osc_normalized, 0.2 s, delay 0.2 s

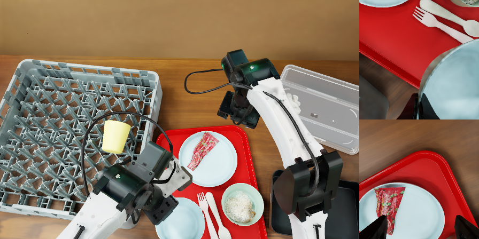R 438 -105 144, 5 -2 -100, -40 -92 0, 60. L 192 89 166, 3 -30 -95, -73 -66 19, 4. Camera 65 38 891, 45 3 -89, 2 -100 -2

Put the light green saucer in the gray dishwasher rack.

[-0.079, 0.191, -0.184, 0.014, -0.003, -0.010, -0.27, 0.228, 0.263, 0.050, -0.008, 0.002, 0.346, 1.00]
